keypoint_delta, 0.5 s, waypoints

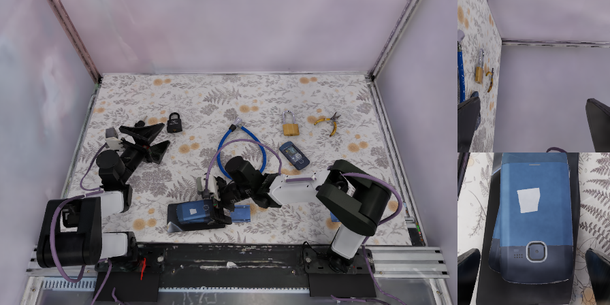R -81 890 324, -85 50 -14, -17 -2 99, 85. L -217 762 510, 43 2 90, 0 -100 3, 84. Camera 950, -2 86 50, 100 2 0

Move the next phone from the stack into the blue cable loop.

R500500501501498500499498491 L500500500500496500500505500
